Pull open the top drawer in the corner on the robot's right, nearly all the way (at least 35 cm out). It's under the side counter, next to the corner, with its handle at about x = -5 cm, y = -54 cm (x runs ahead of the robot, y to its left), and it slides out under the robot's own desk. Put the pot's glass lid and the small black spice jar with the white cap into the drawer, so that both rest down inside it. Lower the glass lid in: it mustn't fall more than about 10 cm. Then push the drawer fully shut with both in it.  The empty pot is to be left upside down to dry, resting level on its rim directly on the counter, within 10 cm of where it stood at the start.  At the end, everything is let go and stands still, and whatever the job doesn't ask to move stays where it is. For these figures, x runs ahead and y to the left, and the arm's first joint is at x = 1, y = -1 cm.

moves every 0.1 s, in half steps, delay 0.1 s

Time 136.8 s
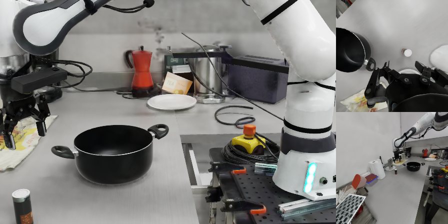C519 R416603469511599497450503414088e522497491

R469510474494494495500
R474510478494496495500
R477510481494496495500
R478510482494496495500
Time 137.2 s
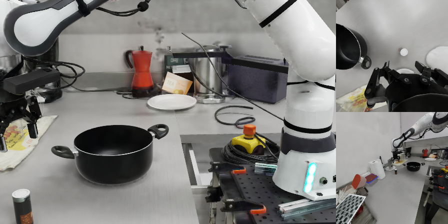C519 R413603466510599496453501412088e520500489

R478510482494496495500
R481510485494498495500
R485510489496498496500
R490510493497500494500
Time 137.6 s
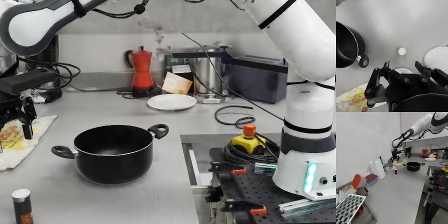C519 R411602464510599495455501411088e518502489

R494510495497500494500
R494510495497502494500
R496510496497502494500
R493508496
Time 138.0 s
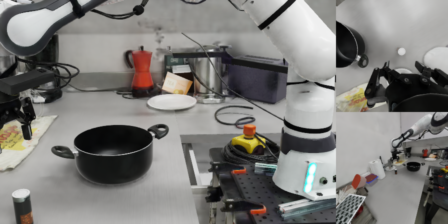C519 R411603464511599495455501411088e517504488

R493506496
R494502497
R497498497
R500496497
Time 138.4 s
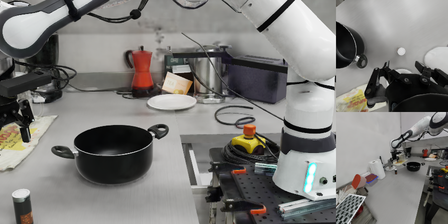C519 R409604463513599494455501411088e516506488

R501496499
R503496500
R504498501
R504498501
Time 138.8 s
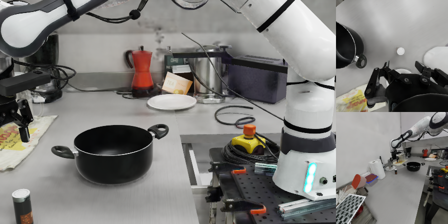C519 R409604463513599494455500411088e516506488

R504498501
R504498501
R504498501
R504498501
R508528494
R511556485
R511556485
R508574480
R505586477
R502570480
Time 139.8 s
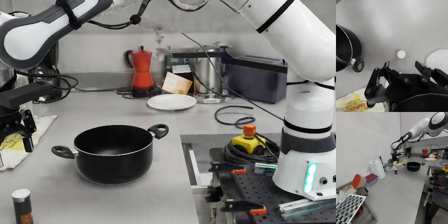C519 R412611461514599494456501410088e515508487

R502574483
R501576484
R501580487
R501582490503502506500
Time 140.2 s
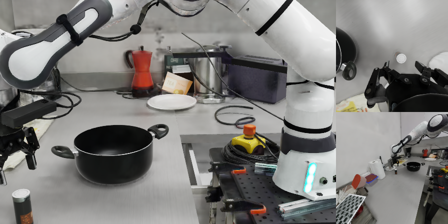C519 R414622458515599493456500410088e513511487

R501584493503502506500
R500582494503502506500
R498558496503502506500
R494536497503502506500
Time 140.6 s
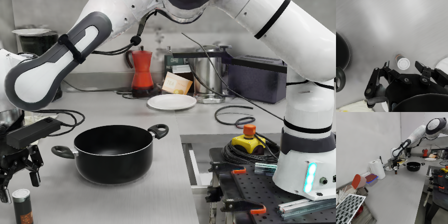C519 R415633458515599493456500410088e511515487

R493518496503502506500
R490508496503504506500
R490506496503504506460
R491506498503502506460
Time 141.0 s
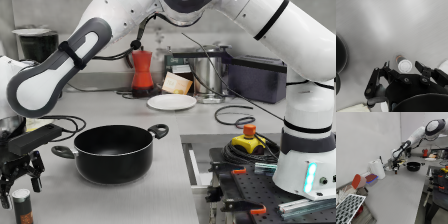C519 R415635458514599493456500410086e511516487

R494506497503502503460
R498506496501502501460
R500506494500500500460
R500504497500500500460
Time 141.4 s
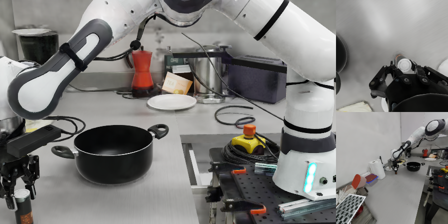C519 R414636458513599494455501411048e511517487

R500502497500500500460
R500502497497500500460
R501502499497500500460
R501502499497500500460
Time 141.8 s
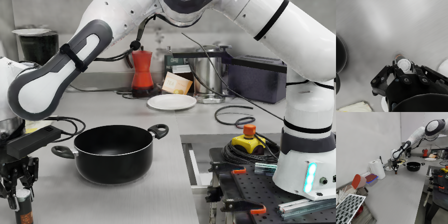C519 R414636457513599495455501411041e511517487

hold
hold
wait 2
R501476499
R501452499
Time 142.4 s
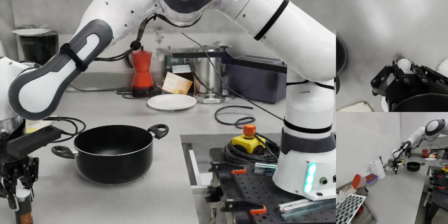C519 R414636457512599494455500411041e511516487

R500422500
R502392504
R507364510e535424489
R513346509e540418486
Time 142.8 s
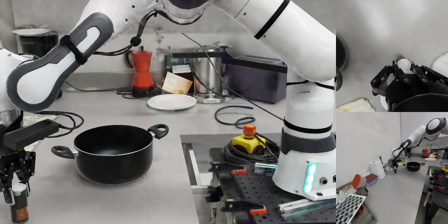C519 R412629456511599492455498411041e512514488

R520338511504498496490
R525338512504498496490
R541348524503498494490
R555358537503498494490
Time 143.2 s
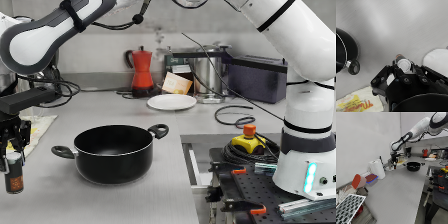C519 R412609457510599493454499411041e517504487

R552398535500498494490
R546434526500498494490
R536464514500498494490
R528480505500496494490
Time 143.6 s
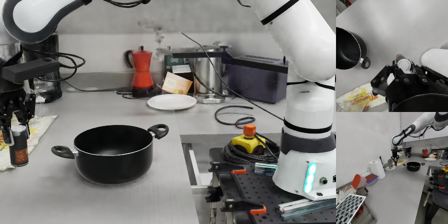C519 R415596462510599494454500411041e522497488

R524484500498496496490
R520480499
R517476502
R513478504
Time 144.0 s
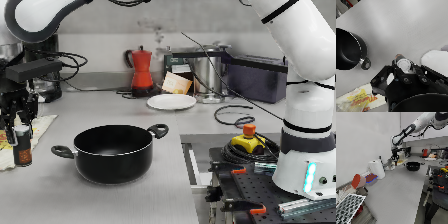C519 R417596461512599494455500411041e523495488

R509486505
R503496506
R500504503
R497508503
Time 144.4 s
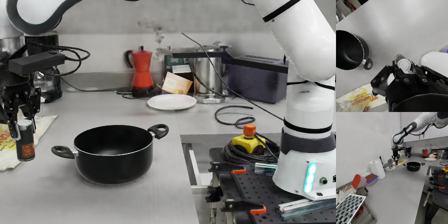C519 R419593462512599494455500410041e525493488

R496506502
R494504500
R493502496
R493502496
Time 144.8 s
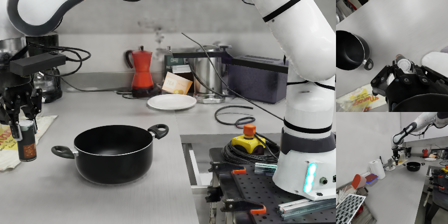C519 R419593462513599494455500411041e525493488

R493502496
R493502496
R493502496
R513502518500498500490
R533502541500494500490
R553502563500492500490
R555498559500494500490
R566494564501494501490
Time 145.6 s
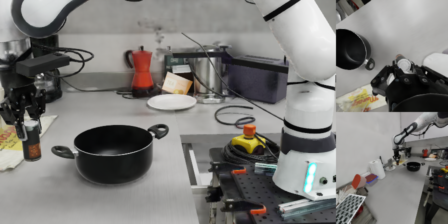C519 R421595467513599494458500409041e527492489

R573492565501492501490
R583492569501490501490
R572492555501492501490
R573492557501492501490
